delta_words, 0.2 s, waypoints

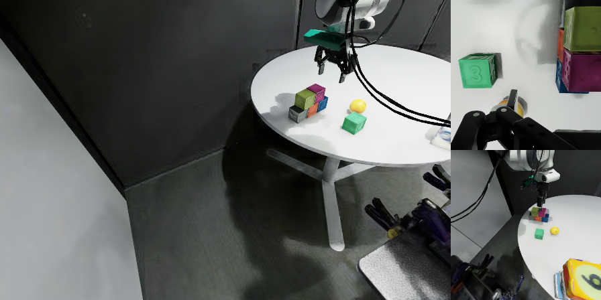R 339 449 784, 1 100 -2, -53 3 85, 88. Camera 614, -8 70 71, 99 11 0

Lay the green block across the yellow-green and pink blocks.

R right 27 down 22 near 36 tipaway 1 ccw 3
